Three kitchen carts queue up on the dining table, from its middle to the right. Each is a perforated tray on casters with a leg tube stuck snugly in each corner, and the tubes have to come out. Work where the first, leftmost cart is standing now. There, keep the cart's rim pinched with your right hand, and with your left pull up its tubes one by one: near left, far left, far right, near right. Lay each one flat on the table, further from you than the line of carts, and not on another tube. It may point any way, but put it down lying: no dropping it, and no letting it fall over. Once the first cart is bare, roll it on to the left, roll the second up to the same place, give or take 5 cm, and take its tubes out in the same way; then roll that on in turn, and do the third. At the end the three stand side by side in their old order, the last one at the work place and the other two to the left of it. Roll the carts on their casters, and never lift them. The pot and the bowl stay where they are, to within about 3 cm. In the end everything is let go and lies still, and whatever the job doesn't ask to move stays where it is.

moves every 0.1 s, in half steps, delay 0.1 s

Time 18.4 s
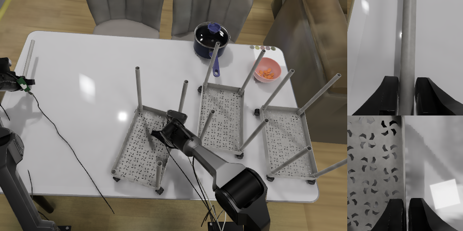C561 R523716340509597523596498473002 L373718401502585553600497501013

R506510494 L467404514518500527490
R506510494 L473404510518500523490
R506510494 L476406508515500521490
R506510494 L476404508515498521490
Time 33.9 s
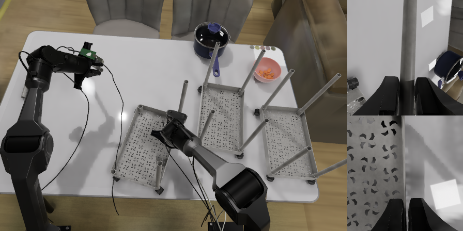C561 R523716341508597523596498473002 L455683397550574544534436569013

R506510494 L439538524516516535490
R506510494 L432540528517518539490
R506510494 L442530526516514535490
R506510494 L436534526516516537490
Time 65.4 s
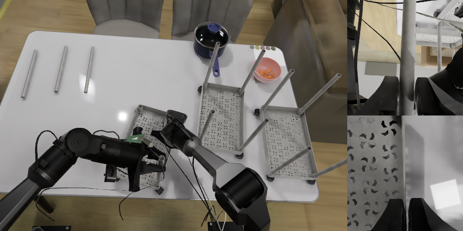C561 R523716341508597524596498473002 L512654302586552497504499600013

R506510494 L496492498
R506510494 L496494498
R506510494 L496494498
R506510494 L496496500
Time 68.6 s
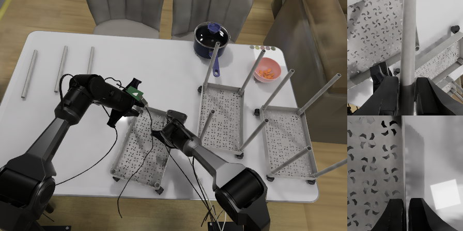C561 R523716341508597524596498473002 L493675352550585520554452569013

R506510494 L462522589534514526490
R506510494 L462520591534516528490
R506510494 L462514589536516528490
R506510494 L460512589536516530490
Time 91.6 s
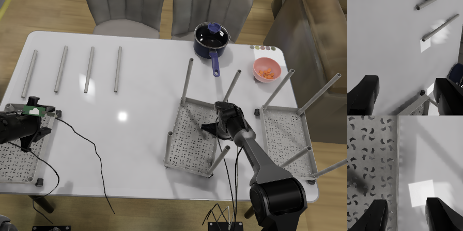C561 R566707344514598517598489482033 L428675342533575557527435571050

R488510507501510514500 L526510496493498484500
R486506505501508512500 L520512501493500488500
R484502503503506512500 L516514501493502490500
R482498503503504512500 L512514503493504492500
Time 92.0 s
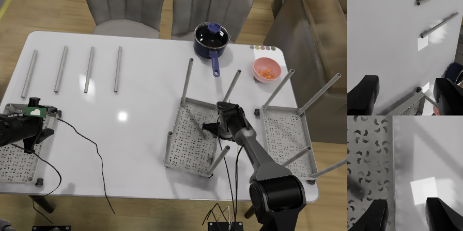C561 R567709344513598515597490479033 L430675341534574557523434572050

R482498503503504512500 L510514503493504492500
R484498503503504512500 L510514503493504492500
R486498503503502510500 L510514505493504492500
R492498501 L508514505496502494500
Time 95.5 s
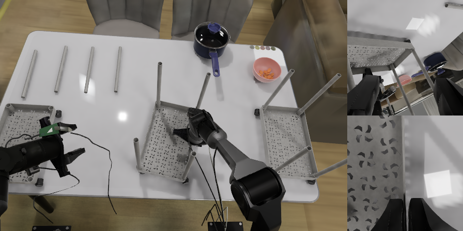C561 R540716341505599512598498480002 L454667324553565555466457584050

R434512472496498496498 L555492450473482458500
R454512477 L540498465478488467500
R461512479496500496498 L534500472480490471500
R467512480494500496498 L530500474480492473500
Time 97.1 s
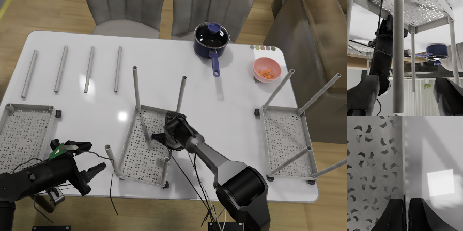C561 R522716337504599512598498482002 L468660311567552553441494581050

R499512486 L504510500492500495500
R499512486 L504510500492500495500
R501510488 L504508502492500495500
R503510488 L502506502494500496500
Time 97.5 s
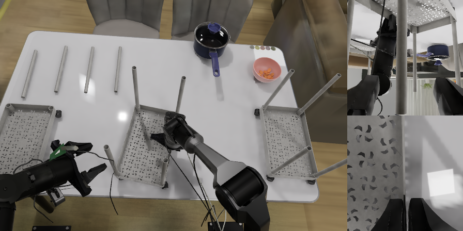C561 R522716337504599512598498482002 L469660310567552552441495581050

R503510488
R503510488
R503510490
R503510490
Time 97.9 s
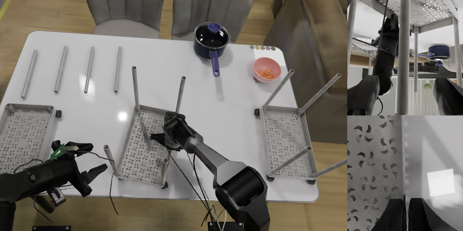C561 R522716337504599512598498482002 L469660310568552552441497581050

R503510490
R503510490
R503510490
R503510490
R503510490
R505510490 L521500511500512500500
R505510490 L539498519500522500500
R503510490 L535496520502520500500
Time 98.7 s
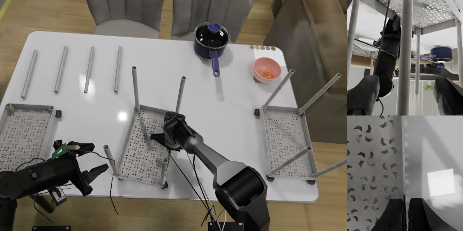C561 R522716337504599512598498482002 L471661311570553548444499583050

R503510490 L529490522508516501489
R505510490 L525490520508514501489
R503510490 L519488513508510501460
R503510490 L509488507508504501460
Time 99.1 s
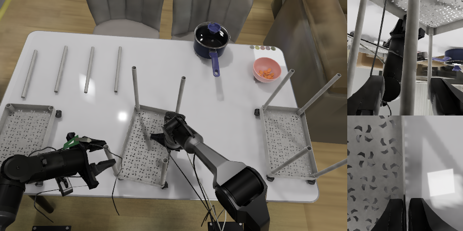C561 R522716337504599512598498482002 L476663313575554539453502588033

R503510490 L504488504508502501476
R505510490 L502488502506500502488
R505510490 L504490500506502500488
R503510490 L504490500506502500488
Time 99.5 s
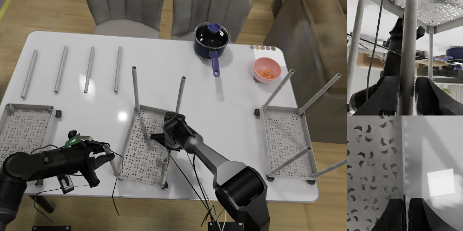C561 R522716337504599512598498482002 L476662314575554539453500588013

R503510490 L502482500
R505510490 L502474500
R503510490 L502468498
R503510490 L502464496
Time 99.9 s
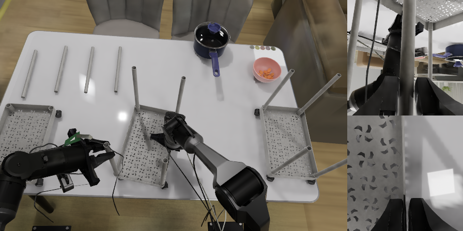C561 R522716337504599512598498482002 L477660315575553540453499588013

R503510490 L500464496
R503510490 L500470494
R505510490 L498484494
R505510490 L496494494
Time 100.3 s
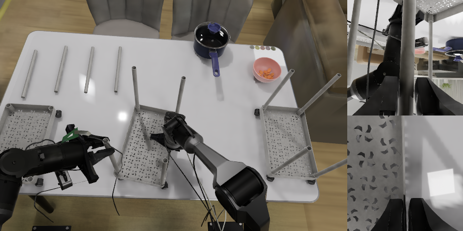C561 R522716337504599512598498482002 L477654315576551541454498589013

R505510490 L496500496
R505510490 L496502498
R503510490 L496502498
R503510490 L496502498
R505510490 L496502498
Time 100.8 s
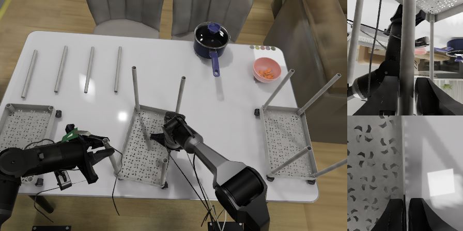C561 R522716337504599512598498482002 L477653314576552540454499589013

R505510490
R503510490
R505510490
R505510490
R505510490
R505510490
R505510490
R505510490
R505510490 L492492527513502509490
R503510490 L485486551525506520490
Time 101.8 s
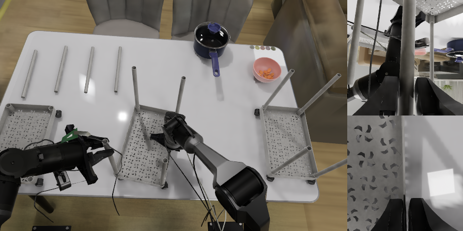C561 R522716337504599512598498482002 L477653314575552540454498589013

R505510490 L475488574532510528490
R505510490 L466494588532512532490
R505510490 L471500572526508524490
R505510490 L469502572526508526490
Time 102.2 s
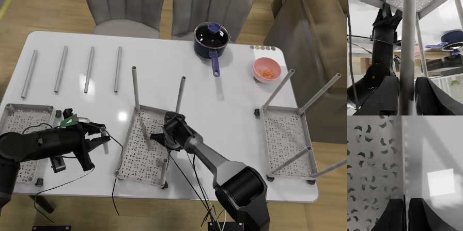C561 R522716337504599512598498482002 L474652324571556543462479590013

R503510490 L465502576526510528490
R503510490 L468500568524508525490
R505510490 L462502571526508526490
R505510490 L459504575528510530490
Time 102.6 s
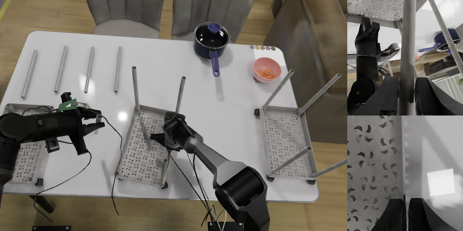C561 R522716337504599512598498482002 L469653334567560544472466589013

R505510490 L462502565526508526490
R505510490 L460502567526510528490
R503510490 L457502571528510532490
R505510490 L462500561526508528490
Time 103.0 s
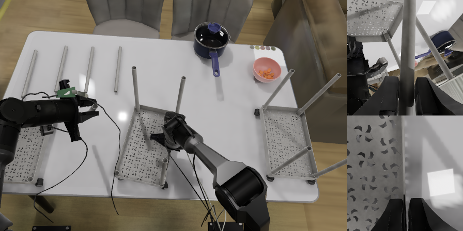C561 R522716337504599512598498482002 L464655344562564546483454587013

R505510490 L458500563526510530490
R505510490 L452500567528512532490
R505510490 L458496557526510528490
R503510490 L454498559528512532490
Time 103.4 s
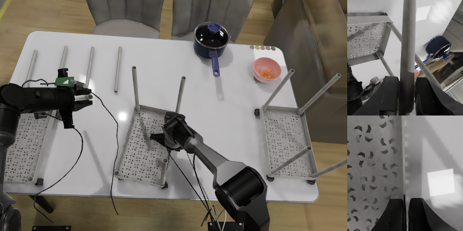C561 R522716337504599512598498482002 L458658353556567548496444583013

R505510490 L450498565530512536490
R505510490 L456496557528510532490
R505510490 L450496557528512534490
R505510490 L444496562528514536490
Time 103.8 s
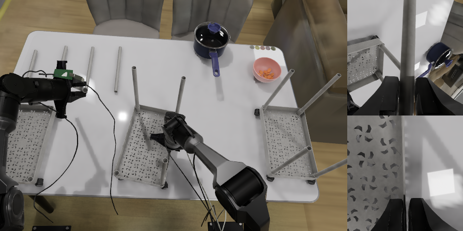C561 R522716337504599512598498482002 L452662362551570550511437577013

R505510490 L449490553526512532490
R505510490 L447492554526512534490
R505510490 L442492558529514538490
R503510490 L449488549526512534490
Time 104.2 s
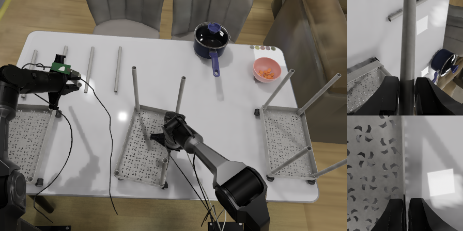C561 R522716337504599512598498482002 L445666371546573551526434571013

R505510490 L443490550528512536490
R505510490 L439490554529514540490
R505510490 L445484548528514536490
R505510490 L441484548527514540490
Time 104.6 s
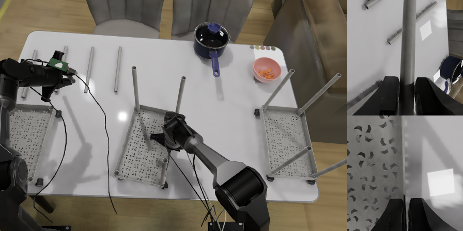C561 R522716337504599512598498482002 L437672379540575552541434563013

R503510490 L435484550527516542490
R503510490 L443478544527514538490
R505510490 L439480542527514540490
R505510490 L433482546527516544490
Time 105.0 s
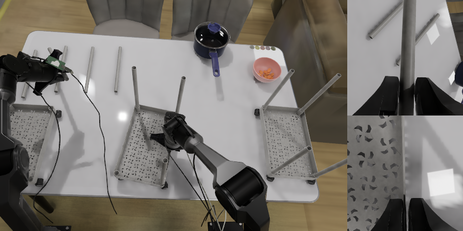C561 R522716337504599512598498482002 L429678386534578553556438555013

R505510490 L441474542527514540490
R505510490 L434476540527516542490
R505510490 L431476543527516544490
R503510490 L438468538527514540490
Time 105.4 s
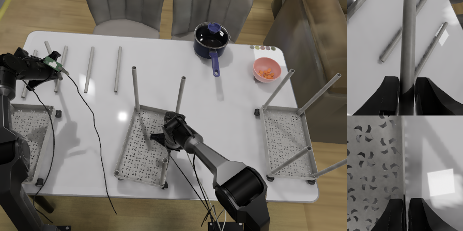C561 R522716337504599512598498482002 L420685392528580553570445546013

R505510490 L432470538525516542490
R505510490 L428470539525518546490
R505510490 L436464534525516542490
R505510490 L432466532525516544490
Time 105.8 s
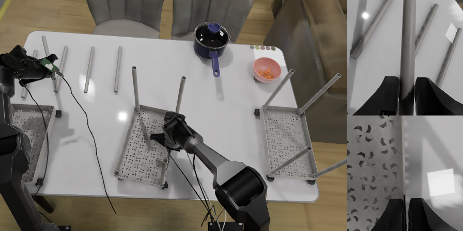C561 R522716337504599512598498482002 L411692398522582554581455536013

R505510490 L426468535525518546490
R505510490 L432458532525516544490
R505510490 L428460531523516547490
R505510490 L424460533523518551490
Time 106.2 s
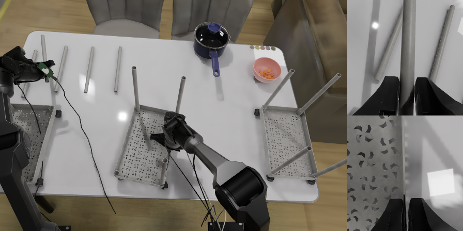C561 R522716337504599512598498482002 L402701401516583554590466526013

R505510490 L432452530523516547490
R505510490 L430452529523516547490
R503510490 L432446528523516545490
R505510490 L436442528523516545490
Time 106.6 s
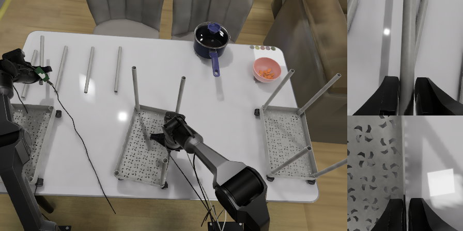C561 R522716337504599512598498482002 L393709404509584553597480516013

R505510490 L445432524523512539490
R505510490 L453426521522510535490
R503510490 L455420521522510535490
R505510490 L457416521524508533490
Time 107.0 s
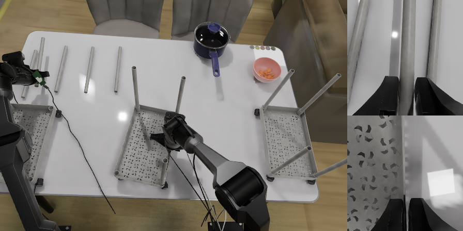C561 R522716337504599512598498482002 L387714406505584553599489507013

R505510490 L459414521524506533490
R505510490 L461412521522506531490
R505510490 L461412521522506529490
R503510490 L463414518522506529490
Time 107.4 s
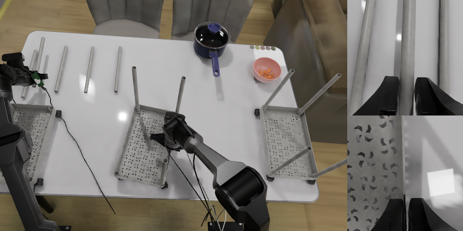C561 R522716337504599512598498482002 L384716407502584555600495503013

R505510490 L465414514520506529490
R505510490 L469410514520504527490
R505510490 L473406516520502523490
R505510490 L475400518522500523490
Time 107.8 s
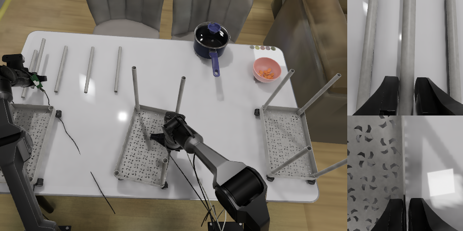C561 R522716337504599512598498482002 L382719407501584554600499500013

R505510490 L477398516521500521490
R505510490 L479398513519500521490
R505510490 L479398513519500521490
R505510490 L483404513519500517490
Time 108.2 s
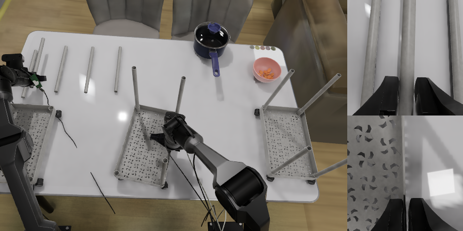C561 R522716337504599512598498482002 L380717407499583555600501499013

R505510490 L489418511517500513490
R505510490 L495444508512500507490
R505510490 L496474504506500504490
R505510490
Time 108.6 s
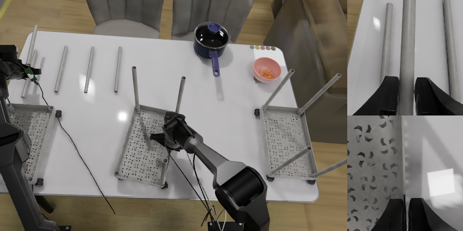C561 R522716337504599512598498482002 L378706410494579562600508500013

R505510490 L500506500
R505510490 L500504500
R505510490 L500504500
R505510490 L500504498
R505510490 L500504500
R505510490
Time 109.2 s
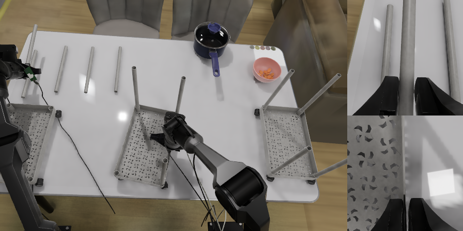C561 R522716337504599512598498482002 L378706410494579562600508499013

R505510490
R503510490
R503510490
R505510490
R505510490 L500530498496500498490
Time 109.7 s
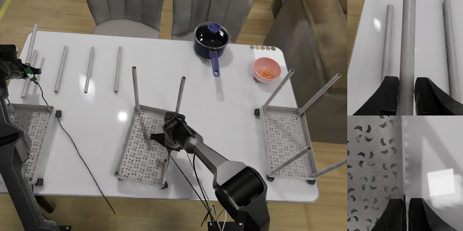C561 R522716337504599512598498482002 L378706410494578562600508499013

R505510490 L502560496490500497490
R503510490 L502586494486500493490
R505510490 L503600490484500493490
R505510490 L503592490484500493490
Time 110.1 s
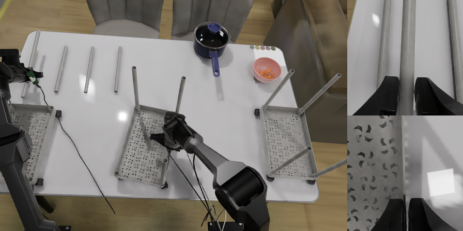C561 R522716337504599512598498482002 L378714409495581558600506499013

R503510490 L503574490488500495490
R505510490 L503564492490500495490
R505510490 L503546492492500497490
R505510490 L504532494494500496490
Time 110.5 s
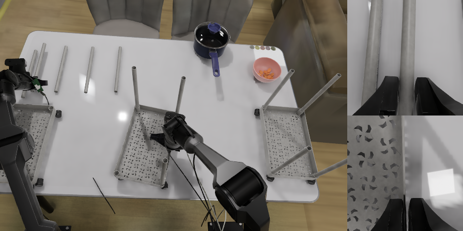C561 R522716337504599512598498482002 L379726407498585553600503499013

R505510490 L502516496
R505510490 L502508498
R505510490 L502504496498500498514
R505510490 L502504496498500498509
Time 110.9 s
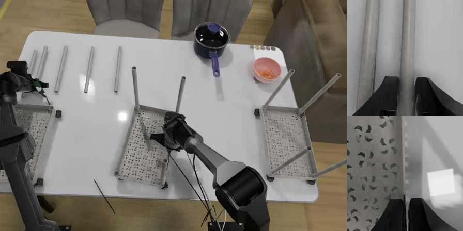C561 R522716337504599512598498482002 L379729407498586552600503499014

R505510490 L504504496498500498506
R503510490 L504504496
R505510490 L502504496
R505510490 L502502496
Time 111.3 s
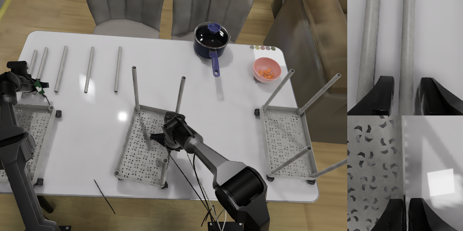C561 R522716337504599512598498482002 L379729407498586551600503499022

R505510490 L502494494
R505510490 L501484492502500500500
R505510490 L501470488510500499500
R505510490 L501456486516500501500
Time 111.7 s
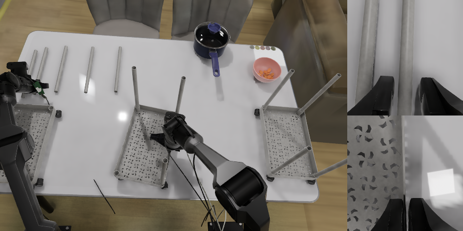C561 R522716337504599512598498482002 L380729405499586550600502499022

R505510490 L514444493517490489500
R505510490 L530442502515480477500
R505510490 L553448507508474465511
R505510490 L567456508505472460511
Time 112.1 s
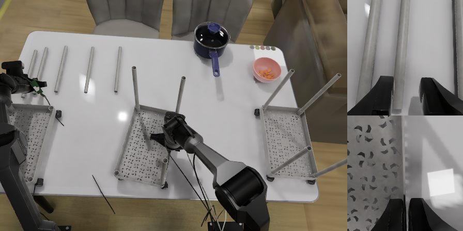C561 R522716337504599512598498482002 L382721403501583556600496505024

R505510490 L583464509501472456517
R505510490 L593468508499474452512
R505510490 L594468504497476452513
R505510490 L596468500495476450508
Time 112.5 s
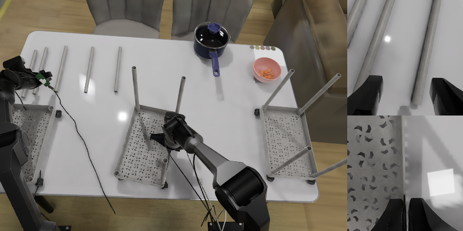C561 R522716337504599512598498482002 L393715405509581558594474522045

R503510490 L596468496493478450500
R505510490 L594470494491478450500
R505510490 L594470490489478453500
R505510490 L593470488487480453500
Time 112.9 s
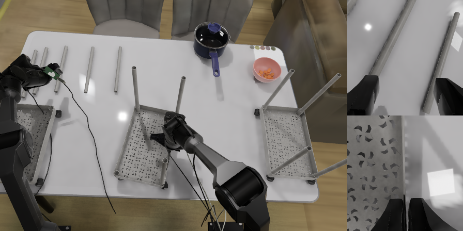C561 R522716337504599512598498482002 L407708405519579559581454536050

R505510490 L591470486487480453500
R505510490 L591470484487480451500
R503510490 L591470482485480451500
R505510490 L591468480483480451500
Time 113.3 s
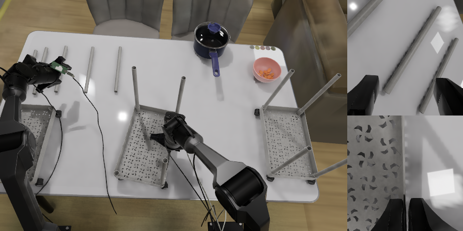C561 R522716337504599512598498482002 L420701403529576558563439548050

R505510490 L591468478481482451500
R503510490 L591470476479482451500
R505510490 L590472472477484449500
R505510490 L590472470477484449500
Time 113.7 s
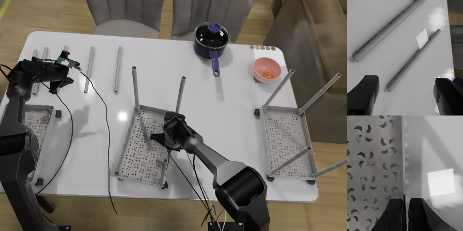C561 R522716337504599512598498482002 L432694401538572558540431560050

R505510490 L590472468475486452500
R505510490 L590470468475486452500
R505510490 L592470464473486452500
R505510490 L590472462471486450500
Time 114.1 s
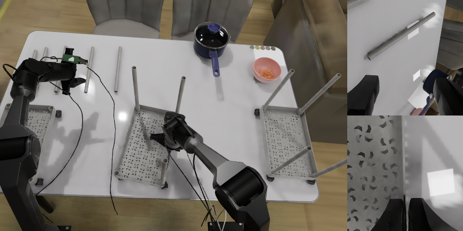C561 R522716337504599512598498482002 L443686398548568556516431570050

R505510490 L590472460469488450500
R505510490 L588474460467490450500
R505510490 L587474456467490450500
R505510490 L589472454465490450500
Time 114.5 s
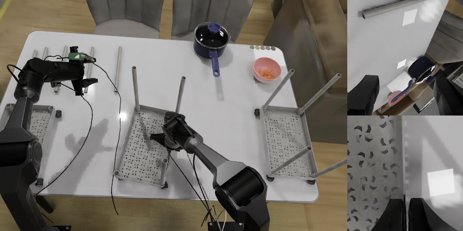C561 R522716337504599512598498482002 L454679393556562554493438578050

R505510490 L589472452463492450500
R505510490 L587472450463494452500
R505510490 L585472448461494452500
R505510490 L583474449459496453500
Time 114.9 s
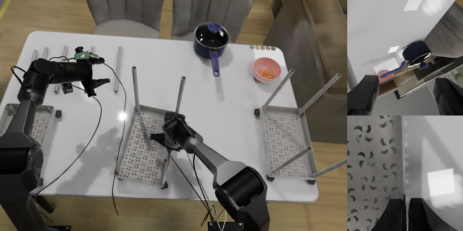C561 R522716337504599512598498482002 L465671388565557551474453584050

R505510490 L566486460468500464500
R505510490 L560490462468500466500
R505510490 L556492462468500468500
R505510490 L556492462468502468500
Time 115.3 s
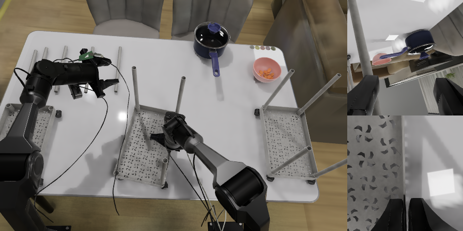C561 R522716337504599512598498482002 L472665383570552549463468587050

R503510490 L548496469474504472500
R505510490 L544500471474504476500
R505510490 L540504473474504478500
R505510490 L540504475476506477500
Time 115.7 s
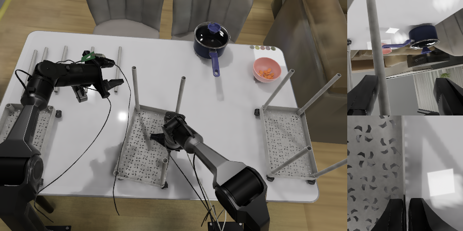C561 R522716337504599512598498482002 L476661380573549547457478588050

R505510490 L538504475476506477500
R505510490 L538506475477506479500
R505510490 L538506475477506479500
R505510490 L538504475479506479500
